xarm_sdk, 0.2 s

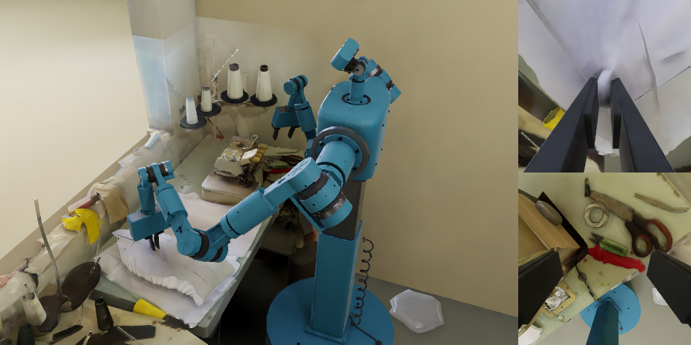R 392 -424 178, 26 -4 -96, -65 -75 -15, 72. L 573 384 130, 0 -1 -100, -55 -84 1, 9. Camera -259 1452 1332, 31 -76 -56, -93 -38 0
right.set_servo_cartesian([391.8, -424.2, 178.3, -171.4, -12.9, -42.6])
right.set_gripper_position(850)
left.set_servo_cartesian([572.5, 383.7, 130.0, 179.6, -0.2, -33.1])
left.set_gripper_position(105)

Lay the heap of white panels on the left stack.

right.set_servo_cartesian([391.7, -424.1, 178.2, -171.4, -12.9, -42.6])
left.set_gripper_position(0)
